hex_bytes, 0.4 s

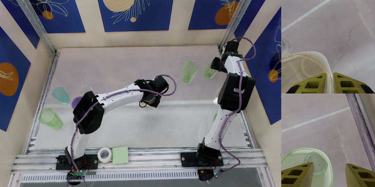R 449 860 693, 13 86 50, 95 4 -32, 39. L 49 865 473, 15 93 35, 87 4 -49, 6. Camera 948, -1 86 51, 100 2 0

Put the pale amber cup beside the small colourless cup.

7F78038088008078029368037FF80480280C7EEFFF
